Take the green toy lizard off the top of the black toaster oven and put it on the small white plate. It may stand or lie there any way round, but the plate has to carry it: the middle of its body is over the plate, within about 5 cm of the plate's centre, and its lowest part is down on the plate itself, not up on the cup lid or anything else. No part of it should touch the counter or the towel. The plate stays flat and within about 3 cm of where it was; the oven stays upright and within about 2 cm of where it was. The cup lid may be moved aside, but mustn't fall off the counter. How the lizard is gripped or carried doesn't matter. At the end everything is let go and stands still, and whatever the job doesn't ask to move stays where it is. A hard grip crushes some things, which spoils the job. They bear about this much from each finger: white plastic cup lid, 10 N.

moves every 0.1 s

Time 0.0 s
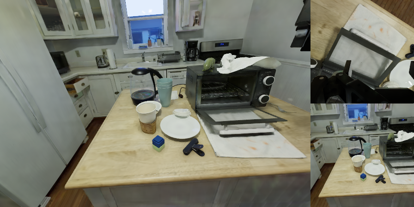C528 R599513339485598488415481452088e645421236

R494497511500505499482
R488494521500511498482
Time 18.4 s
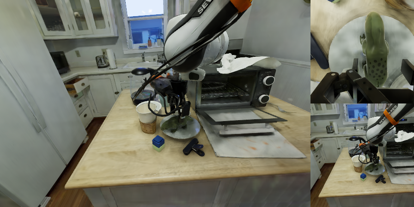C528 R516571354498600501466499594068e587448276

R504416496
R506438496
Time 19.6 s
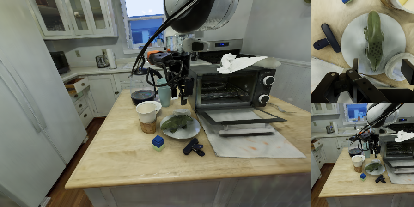C528 R517552353501600500465500594068e593441272

R498499502
R498499501
R498500501
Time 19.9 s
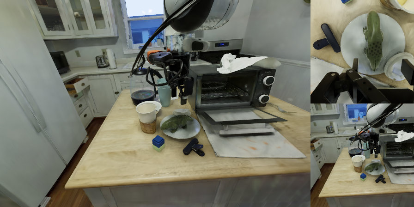C528 R517552353501600500465500594068e593441272

hold
hold
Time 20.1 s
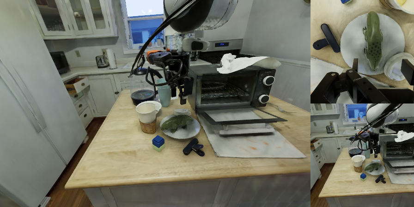C528 R517552353501600500465500594068e593441272

hold
hold
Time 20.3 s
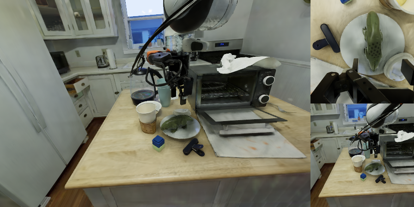C528 R517552353501600500465500594068e592441272

hold
hold
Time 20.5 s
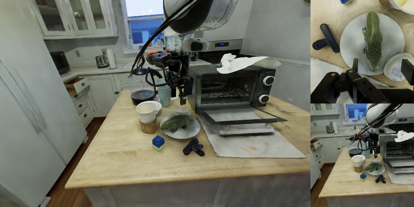C528 R517553353501600500465500594068e592441272

hold
hold
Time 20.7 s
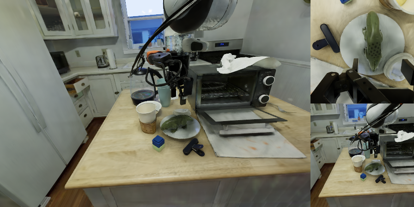C528 R517552353501600500465500594068e592441272

hold
hold
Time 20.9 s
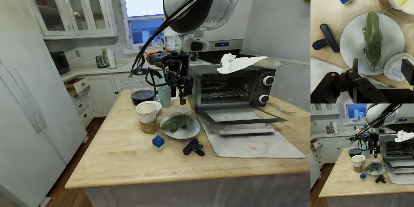C528 R517552353501600500465500594068e592441272

hold
hold
